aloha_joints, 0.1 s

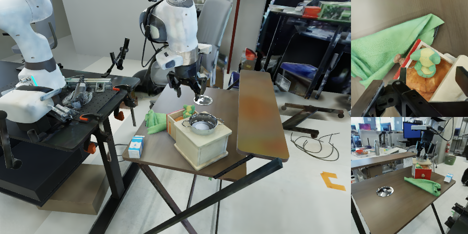R joints -2 37 -2 -96 20 132 79, 684 1 171, 3 26 -97, 99 -11 0, 68. Camera 865 -683 574, -26 77 -58, 95 32 0
[-0.039, 0.641, -0.039, -1.672, 0.357, 2.305, 1.371, 0.76]

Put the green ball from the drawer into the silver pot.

[0.015, 0.653, -0.074, -1.669, 0.301, 2.321, 1.434, 0.76]
